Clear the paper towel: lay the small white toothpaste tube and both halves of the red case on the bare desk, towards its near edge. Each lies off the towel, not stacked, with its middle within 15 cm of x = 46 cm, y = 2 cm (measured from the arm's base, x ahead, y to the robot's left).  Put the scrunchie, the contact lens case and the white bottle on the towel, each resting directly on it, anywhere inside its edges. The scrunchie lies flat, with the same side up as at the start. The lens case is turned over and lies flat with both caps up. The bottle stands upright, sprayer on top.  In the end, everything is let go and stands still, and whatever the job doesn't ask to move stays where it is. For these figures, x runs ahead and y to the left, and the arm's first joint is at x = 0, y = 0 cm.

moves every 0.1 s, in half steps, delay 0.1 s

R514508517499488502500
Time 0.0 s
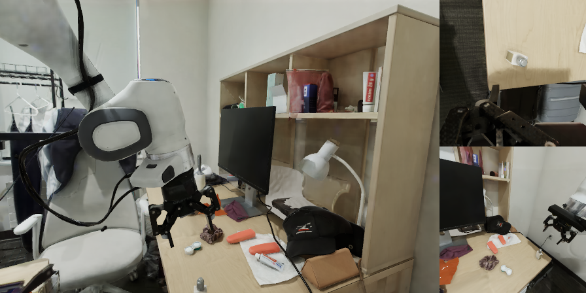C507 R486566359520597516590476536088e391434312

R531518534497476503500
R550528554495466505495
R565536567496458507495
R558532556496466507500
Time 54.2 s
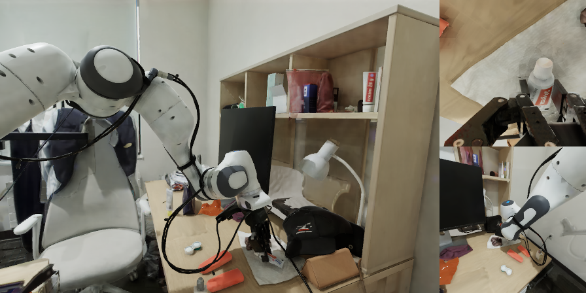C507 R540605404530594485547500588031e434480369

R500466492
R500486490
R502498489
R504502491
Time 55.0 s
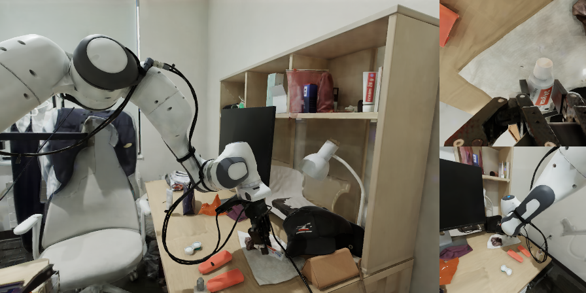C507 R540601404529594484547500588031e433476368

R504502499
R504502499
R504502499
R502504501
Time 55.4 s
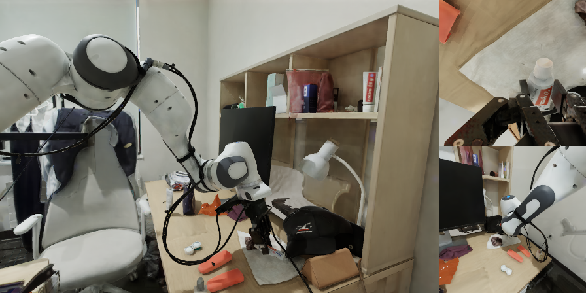C507 R540600403530594484546501589031e433476368

R502504501
R502504501
R502502501
R503502503
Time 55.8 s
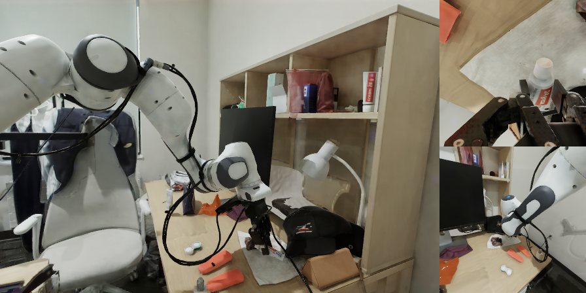C507 R540601403530594483546501589031e433476368

R503500503
R503500503
R503500503
R503500503
R503500503
hold
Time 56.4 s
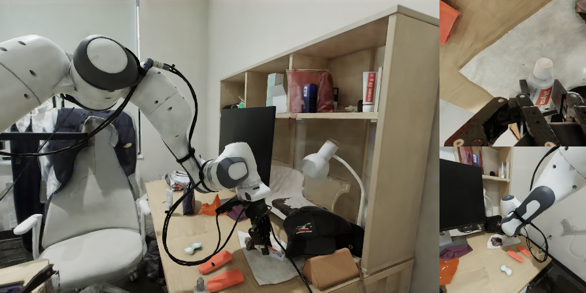C507 R540601403530594483547501588031e433477368

hold
hold
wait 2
R474486496502504500490
R447474492502510500490
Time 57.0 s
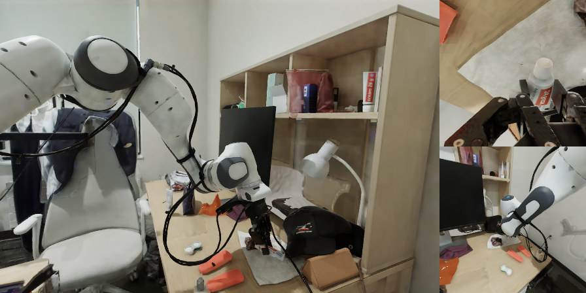C507 R540601403530594483547500588031e432476368

R427464486500512500490
R406452483500512502490
R392444478503514503490
R385440474503514503490
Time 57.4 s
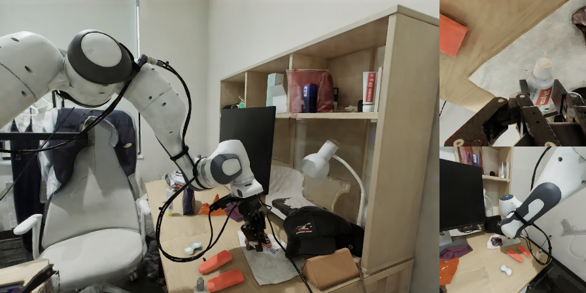C507 R534598404531593481552500586031e428473369

R403452472503512503490
R400452470501512506490
R398454469501514506490
R390450468501514506490
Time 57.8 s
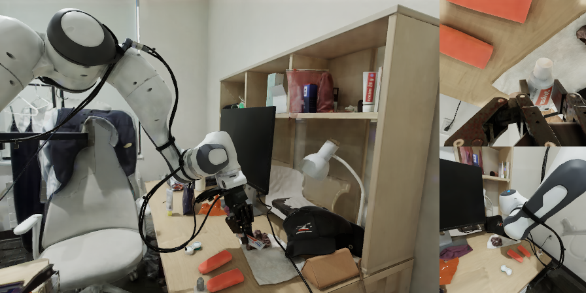C507 R522591402530593479558500582031e419463367

R405458473503510505490
R399456472503512505490
R397456471503512505490
R388452469503514505490
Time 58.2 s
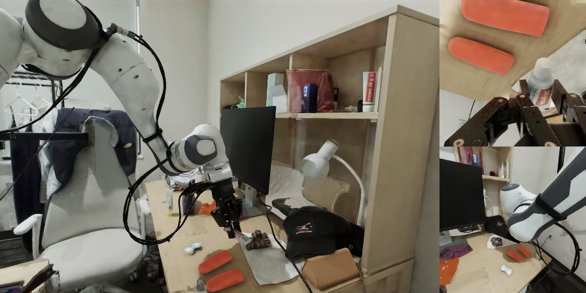C507 R512585400529593477563500578031e412456364

R404460475503510505490
R400458476503512505490
R397456473503512505490
R389454473503514505490
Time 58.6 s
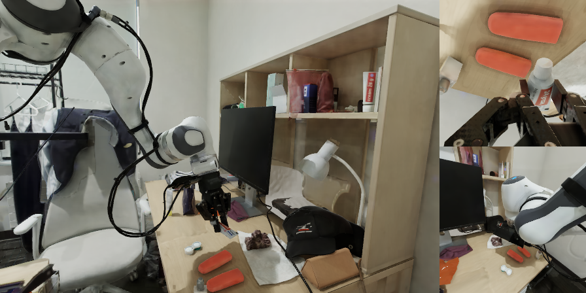C507 R502581399528593475567500574031e406451359

R402462476504510507490
R396470477506510507490
R391476474506512507490
R381480473506514507490
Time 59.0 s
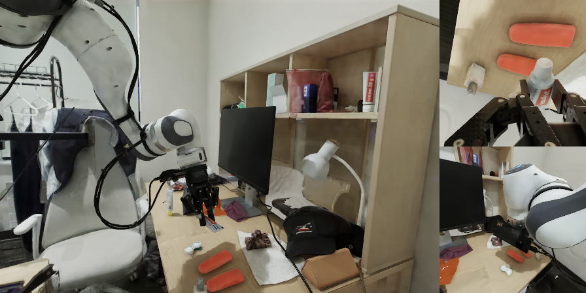C507 R491576397527593473572499570031e402445352

R400484476506510507490
R415516481506508507490
R428546480506506507490
R434574481503506505490
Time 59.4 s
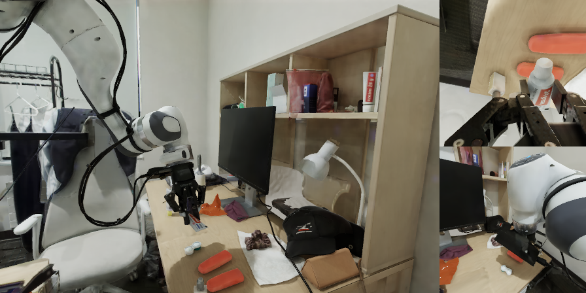C507 R480576395524593472576500565031e399442347

R448564490503502505490
R463574499
R474584504505500503490
R479600505507500504490
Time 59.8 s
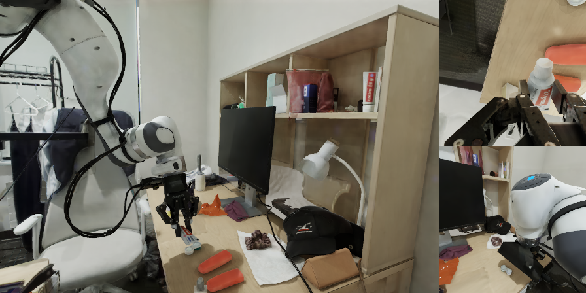C507 R475583393524593471577500564031e399443350

R482586502505502505490
R487584499505502505490
R490574502505500505490
R491568506505500505490
